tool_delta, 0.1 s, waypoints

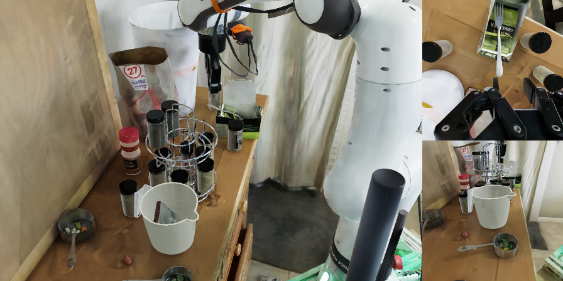R 3 618 1124, 0 100 -2, 17 -2 -98, 41. Camera 797, 0 59 81, 100 0 0

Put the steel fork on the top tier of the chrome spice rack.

R501488497502501499499
